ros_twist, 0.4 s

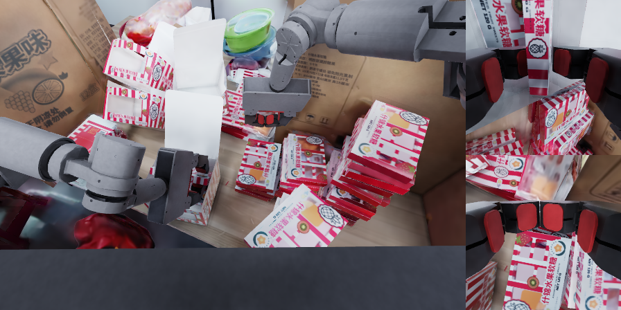R 720 -119 181, 40 -3 -92, -8 -100 0, 1. L 529 113 118, 56 -19 -81, 77 -23 59, 4. Base. Head 0 54. Camera 137 0 801, 58 1 -82, -1 -100 -1

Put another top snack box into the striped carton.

right_twist: {linear: {x: 0.000, y: 0.000, z: 0.000}, angular: {x: 0.00, y: 0.00, z: 0.00}}
right_gripper: {position: 0.000}
left_twist: {linear: {x: -0.008, y: 0.003, z: -0.011}, angular: {x: 0.01, y: 0.01, z: 0.00}}
left_gripper: {position: 0.000}
cmd_vel: {linear: {x: 0.000, y: 0.000}, angular: {z: 0.000}}
head: {pan: 0.00, tilt: 0.00}
